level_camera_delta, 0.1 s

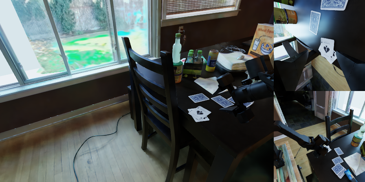R 319 381 488, -40 70 59, 37 71 -59, 62. Camera 464, -3 53 85, 100 6 0

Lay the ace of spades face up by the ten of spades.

R501484500501500500499
